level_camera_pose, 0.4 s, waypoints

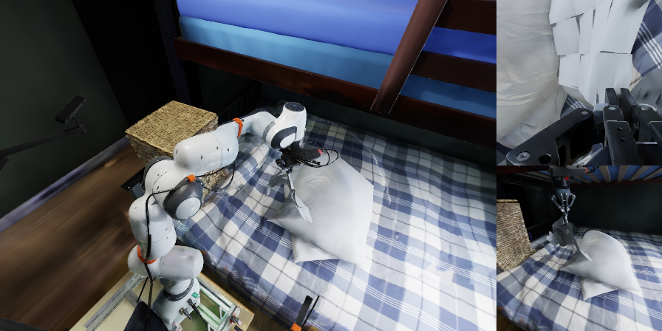R 188 778 716, 8 100 3, -95 9 -30, 9. Camera 1258, 0 72 69, 100 0 0
R547695429508600503405509470009

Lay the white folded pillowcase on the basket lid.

R546693428508600502405508471000
